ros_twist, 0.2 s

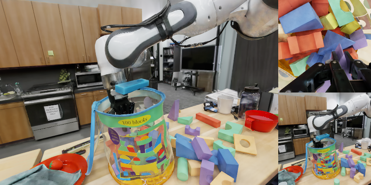R 523 356 173, -21 -5 -98, -29 96 1, 18. Camera 113 556 437, 80 -53 -27, -57 -82 -7

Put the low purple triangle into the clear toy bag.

twist: {linear: {x: -0.002, y: 0.000, z: -0.031}, angular: {x: 0.00, y: 0.00, z: 0.01}}
gripper: {position: 0.000}
